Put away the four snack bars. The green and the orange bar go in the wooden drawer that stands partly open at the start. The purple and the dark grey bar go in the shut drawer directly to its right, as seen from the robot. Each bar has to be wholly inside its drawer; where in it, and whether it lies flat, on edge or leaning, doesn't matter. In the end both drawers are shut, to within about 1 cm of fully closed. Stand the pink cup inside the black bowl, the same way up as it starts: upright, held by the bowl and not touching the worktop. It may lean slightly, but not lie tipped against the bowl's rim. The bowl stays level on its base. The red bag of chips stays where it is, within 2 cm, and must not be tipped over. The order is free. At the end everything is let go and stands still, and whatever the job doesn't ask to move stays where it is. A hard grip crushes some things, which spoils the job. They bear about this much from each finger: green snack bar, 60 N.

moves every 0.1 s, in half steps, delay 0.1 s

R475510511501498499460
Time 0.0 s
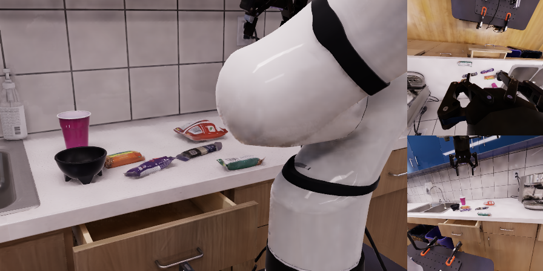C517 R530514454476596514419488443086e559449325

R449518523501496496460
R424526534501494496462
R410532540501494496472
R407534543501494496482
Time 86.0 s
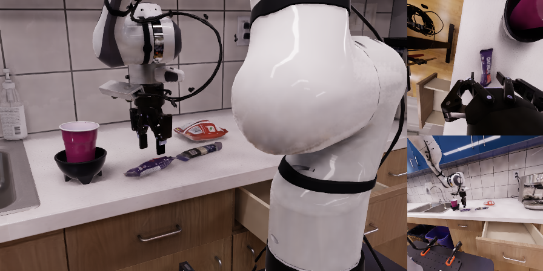C517 R468584484502600498430503571067e505453394

R489546511506496506500
R487542510504496507500
R487540510503496506500
R487538510503496506500
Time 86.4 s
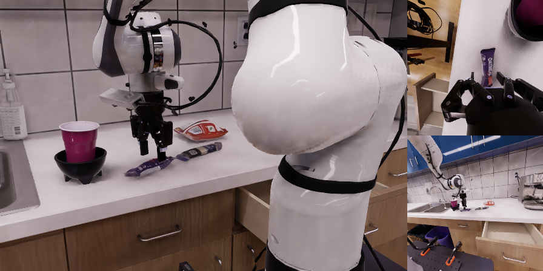C517 R468588484503600498429503571067e504455395

R487536510503496508500
R486536511503496508500
R486530511503496508500
R487524510503498508500
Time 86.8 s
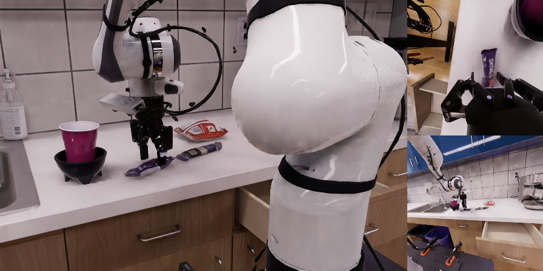C517 R468591484503600498429503570067e503456396

R489520511503498508500
R489518511503498508500
R489518511501498507460
R489518511503498506460
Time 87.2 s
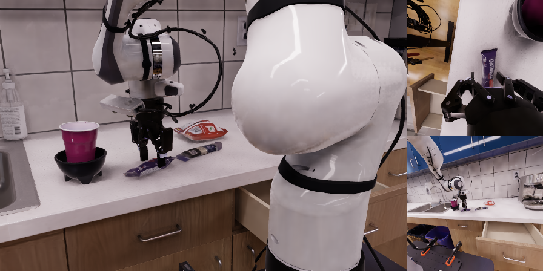C517 R468592484502600499429503570065e502456397

R492516509503498506460
R494512509501498504460
R497506503500500503460
R499504501500500500465
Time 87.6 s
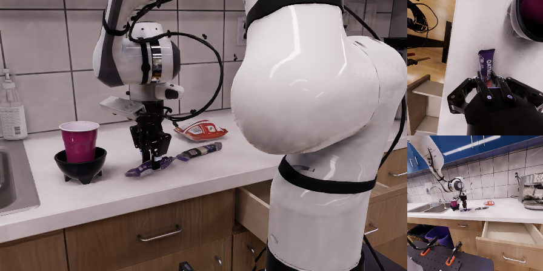C517 R467593485500600500428500570034e502457398

R500504500500500500465
R500504500500500500465
R500504500
R500504500
R500504500
R500504500
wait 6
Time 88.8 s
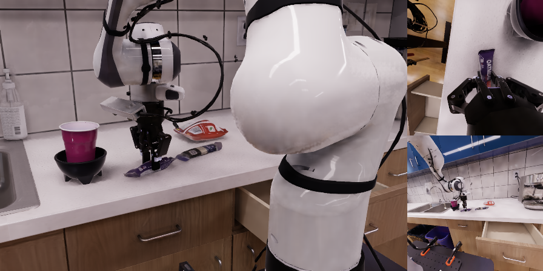C517 R467594485499600500428499569034e502457398

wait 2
R510460499499496499490
R518422498499490499490
R547414496499486499490
R572412490499484499490
R596428483499484499490
R609446473497484497490
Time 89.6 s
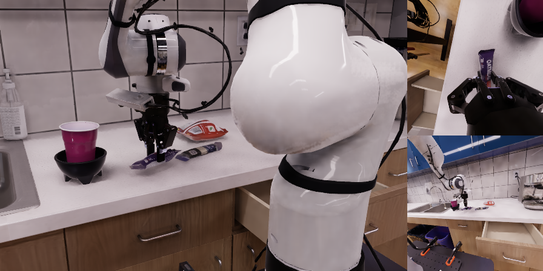C517 R471588488498600501424498565034e505455396

R614460467497484497490
R612464467499482496490
R607466468500482497490
R605466471501482499490
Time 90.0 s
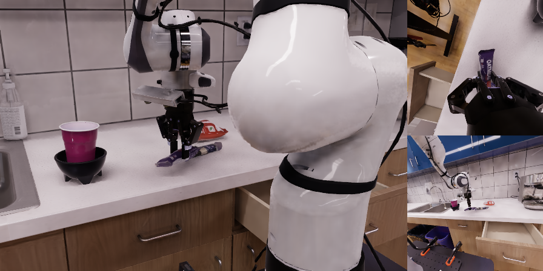C517 R487587486499600499420500560034e511452394

R602466474503482500490
R603466475503482500490
R602466477503482500490
R602466477503482500490
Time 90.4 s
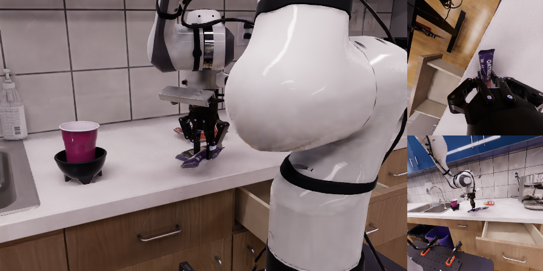C517 R502587485500600498416501554034e516449393

R600468478503484500490
R599468477503484500490
R599470477503482500490
R597470478503482500490
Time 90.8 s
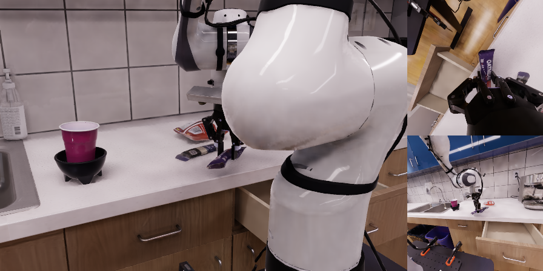C517 R517586483500600498412501547034e521448392

R597470478503482500490
R596470480503482500490
R596470480503482500490
R596470480503482500490
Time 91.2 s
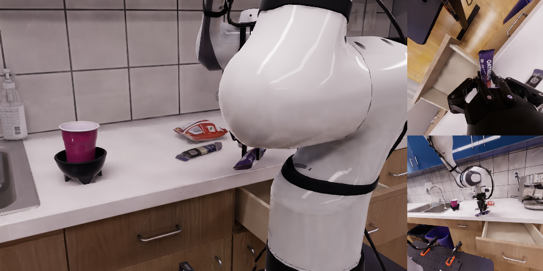C517 R532586482500600498409501541034e525447392

R596470480504482501490
R593472480504482501490
R592474481504484501490
R589478481504484501490
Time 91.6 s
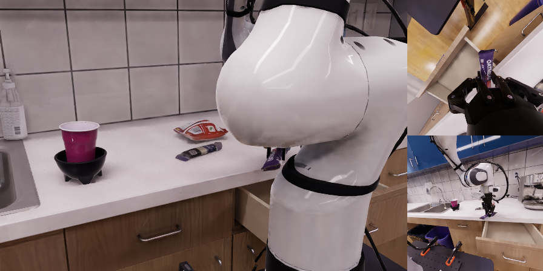C517 R548586481500600498406501533034e529447392

R581496484504484501490
R573514485504484501490
R551542488503490503490
R532566493501494501490
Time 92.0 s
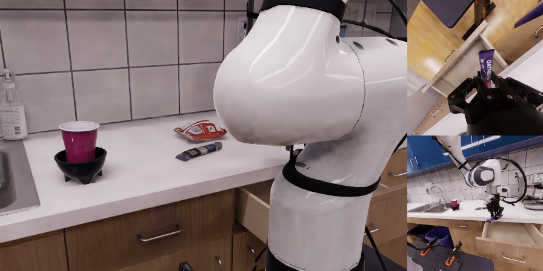C517 R561588479500600499403500526033e532448394

R513582499
R503588503
R499588507e503544565
R500586511e509546562
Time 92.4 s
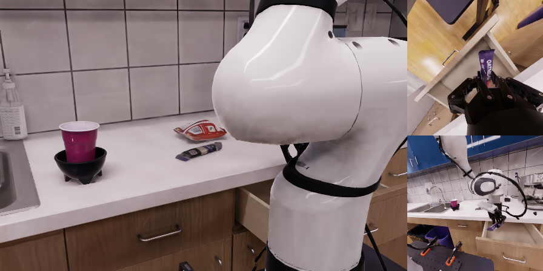C517 R564601476499600499403500524033e531453403

R501582516
R504580518
R503576520
R502568521
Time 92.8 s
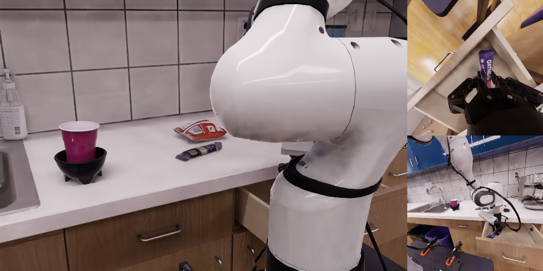C517 R563616475499600498403500524033e532461413

R502552521
R503540523
R502528524
R502518524
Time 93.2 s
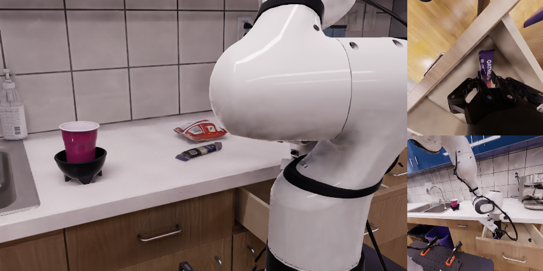C517 R564628475500600497403500524033e534469420

R500512523
R502506521
R500502520
R500500520
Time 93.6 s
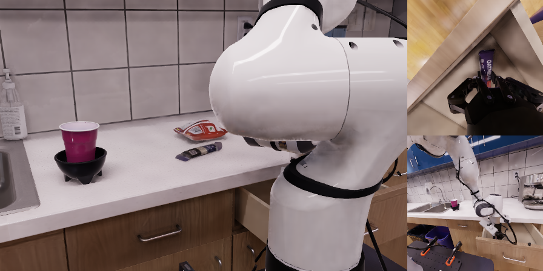C517 R564633475499600497403500524033e535473423

R500500520
R500500520
R500494520
R502492518
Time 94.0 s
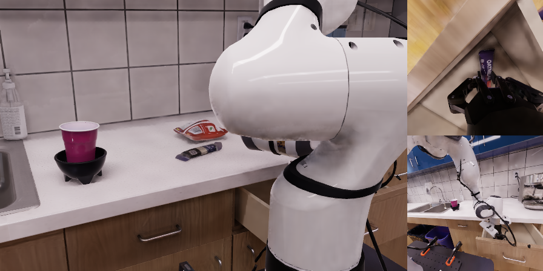C517 R564635476499600498403500524033e535474424

R500492517
R500492517
R501492516
R501492516
R500492514
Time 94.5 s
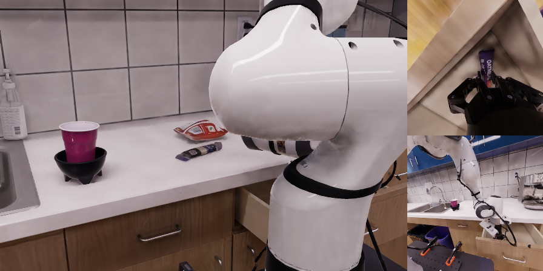C517 R564635476499600498403500524033e536474424

R501492510
R500492506
R500492503
R500494500
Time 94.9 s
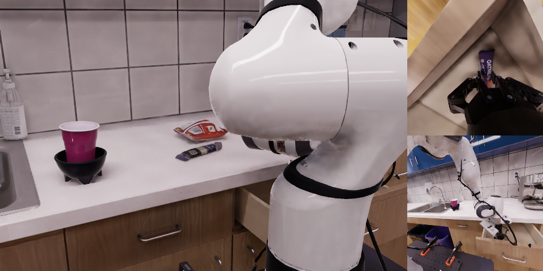C517 R564635478499600499403500524033e536475424

R499494499
R499494499
R499494499
R499494499
R499494499
R499494499
R499494499
R500496497
R499496496
R500498494
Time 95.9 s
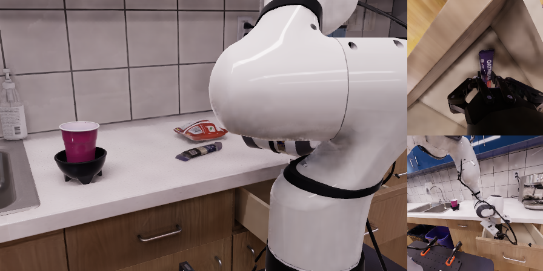C517 R564634479499600500403499524033e536474424

R500498494
R500498494
R499500496
hold
R500500500500500500515
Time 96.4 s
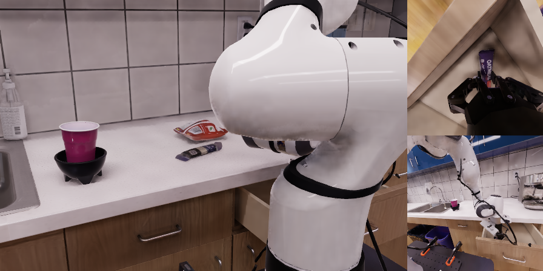C517 R564634478499600500403499524033e536474424

R500500500500500500515
R500500500500500500515
R500500500500500500508
hold
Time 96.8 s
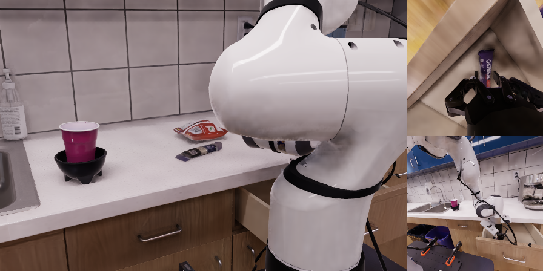C517 R564634478499600500403499524047e536474424

hold
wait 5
R500452500
R500402500
R499356499
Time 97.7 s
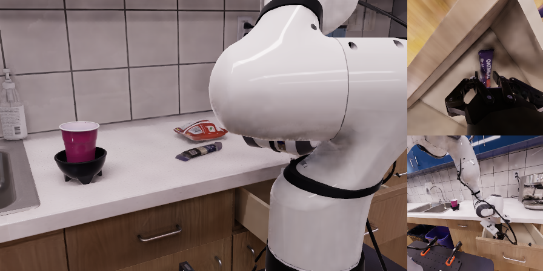C517 R564632478500600500403499524047e535472422

R491328494
R489318489497508500500
R487320482496514501500
R476336485494522500500
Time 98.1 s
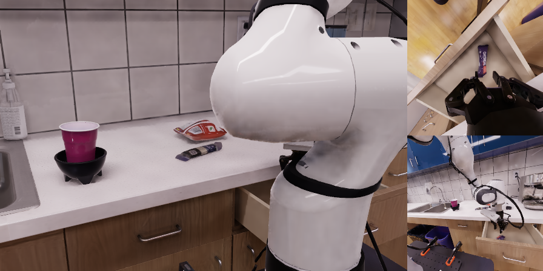C517 R565609481500600502403499524047e532459410

R463350492494528500500
R446386506496528499518
R435416517496528499518
R429450526494526497515
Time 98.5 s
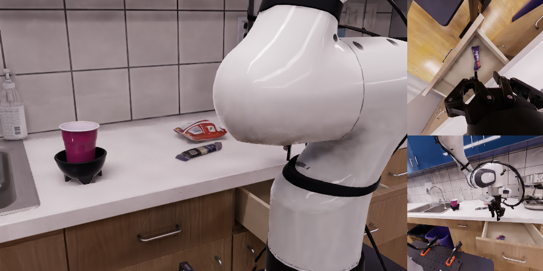C517 R559587482498600502407497535055e531448395

R428474533494524494506
R430486543493522493500
R431492550494520492500
R431496556494520492500
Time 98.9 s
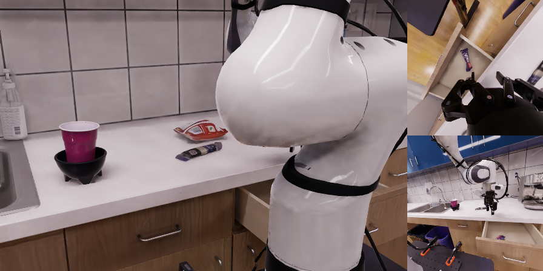C517 R546582486496600502411495545065e529447392

R431500558494520492500
R430504563494520492500
R428504564494520492500
R425506564494522492500
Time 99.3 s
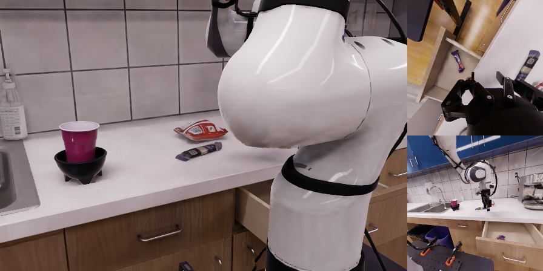C517 R534580492496600502415496552065e525448394

R423506564493522493500
R421508565494522494500
R421508565494522494500
R421508565494522494500
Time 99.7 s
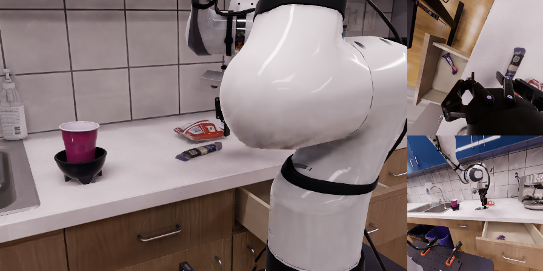C517 R522580500497600502420497559065e520451398

R418508565494522494500
R444510551496518493500
R447512548496516493500
R452512543494516494500
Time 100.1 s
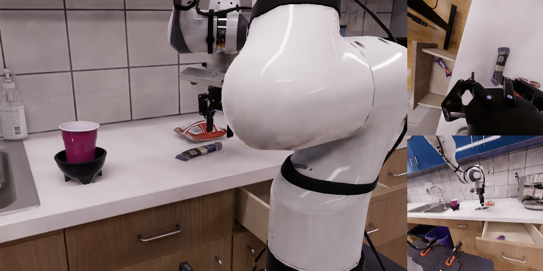C517 R510579506498600502424497565065e515455402

R452510543496516496500
R463510534496514496500
R468510533496512496500
R470512527496512496500
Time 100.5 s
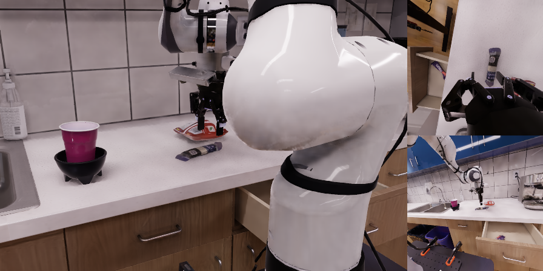C517 R504579510497600501427497569065e512457404

R472512526496510496500
R473512524496510493500
R475512523496510493500
R476512521497510494500
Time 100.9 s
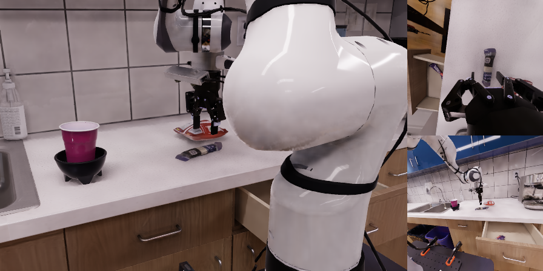C517 R501579513497600501429497571065e510459405

R477512520496508496500
R479512518496508496500
R483510517496508496500
R489512514496506496500
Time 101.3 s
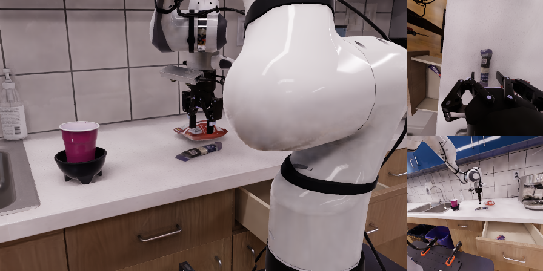C517 R498579514497600502431497572065e509460406

R492512511494506494500
R493512510494506494500
R494512509497506494500
R494512509497506494500
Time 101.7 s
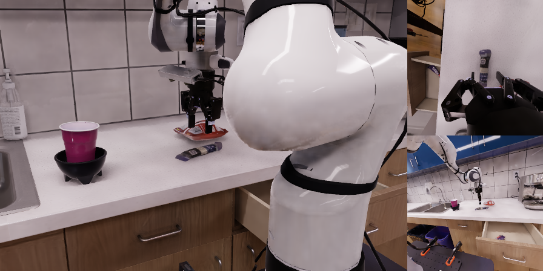C517 R498579515497600501431498572065e509461407

R497512508497504494500
R499508507
R503504506
R506500503
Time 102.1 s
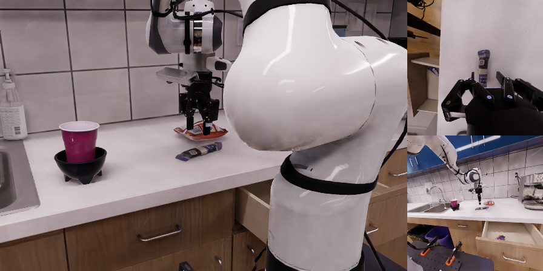C517 R496580516499600500433499574065e507463408

R507496499
R506496497
R504496496
R503496497
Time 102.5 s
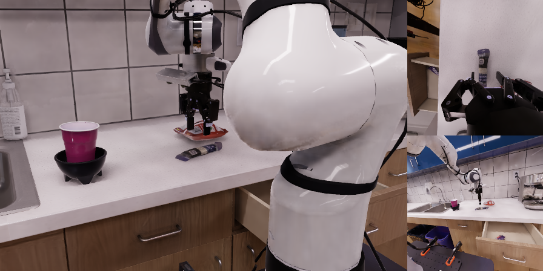C517 R497581516500600500433500574065e507463409

R501496496
R501498496
R501498496
R501498496
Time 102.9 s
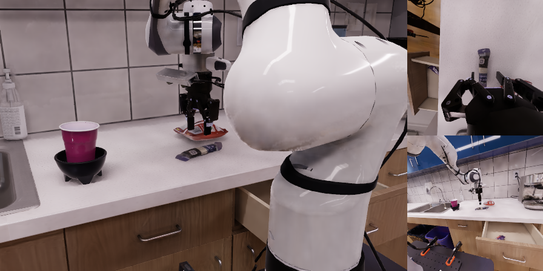C517 R497580516500600500432500574065e507463409

R500520497
R500538497500502500500
R499552499
R496550501
R493550507503504503500
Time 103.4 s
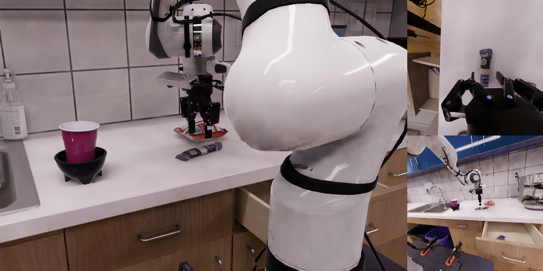C517 R498583515501600498433502574065e506464409

R492546511504504504500
R490542513506504506500
R492538514506504506500
R489536514507504507500
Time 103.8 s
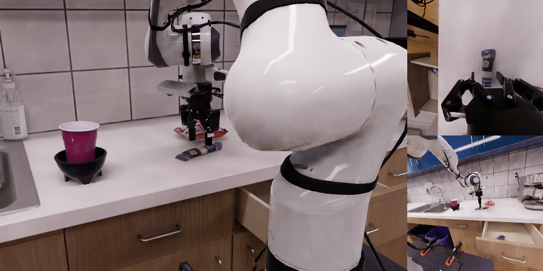C517 R498588514503600497433504574065e505466411

R489534514506504508500
R489534514506504508500
R490534513506504508500
R492528514506504508500
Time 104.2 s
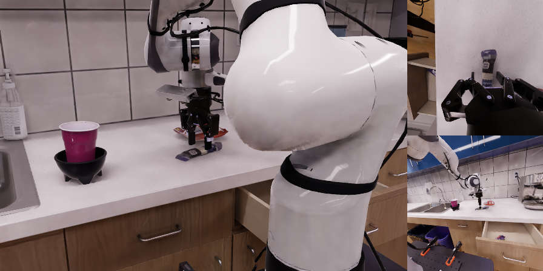C517 R498591514503600497434504575065e504468412

R492522514504502507500
R492518514504502507500
R490514513506502508500
R490514513506502508460
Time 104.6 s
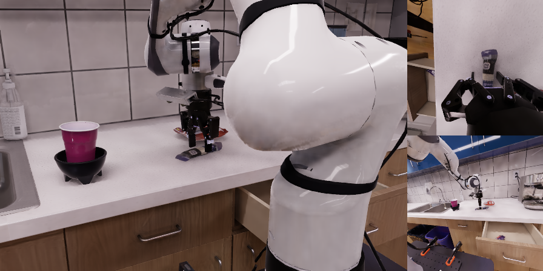C517 R498593514503600497434504575065e504468412

R490514513506502508460
R494514511503500506460
R497510506503500503460
R499506504501498501460
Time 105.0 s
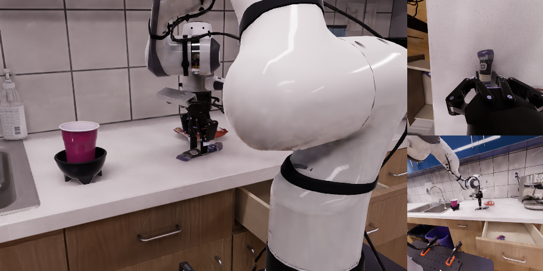C517 R497594516500600499435501576038e505469413

R499504501501498501467
R500504500500498500467
R500504500500498500467
hold
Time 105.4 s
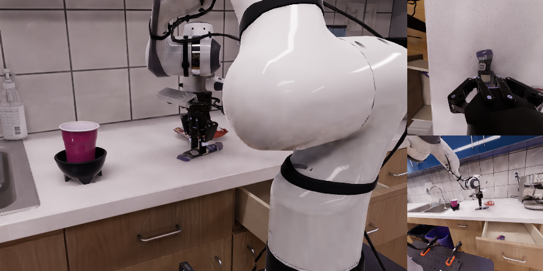C517 R497594516500600500435500576032e505469413

hold
hold
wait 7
R508462497500496500490
R517422494500492500490
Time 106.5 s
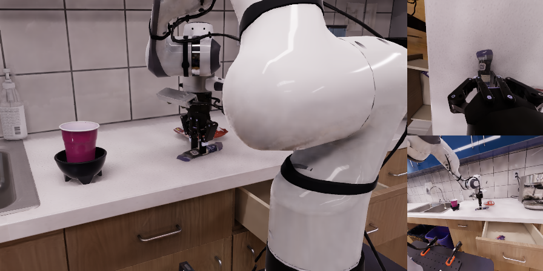C517 R497594516500600500434500575032e505469413

R544416484500488500490
R566414473499486499490
R589430456496484499490
R600446444494484497490
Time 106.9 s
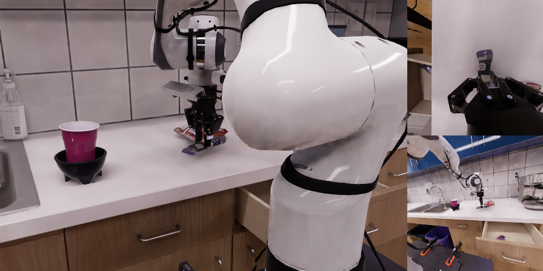C517 R502589517499600502430498572032e507466412

R602456440496484499490
R600462441496484499490
R596462446499484499490
R596464449500484497490
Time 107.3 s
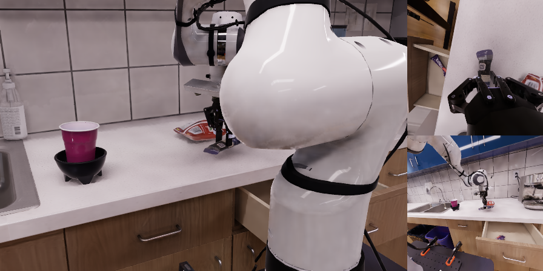C517 R517587512499600500425499566032e513461409

R594464450501484499490
R593464451501484499490
R593464451501482499490
R593464451501482499490
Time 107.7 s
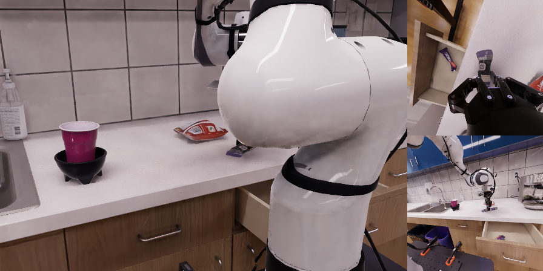C517 R531587507499600499421500561032e518458408

R593464451501484499490
R592464453501484499490
R592464453501484499490
R590466454501484499490
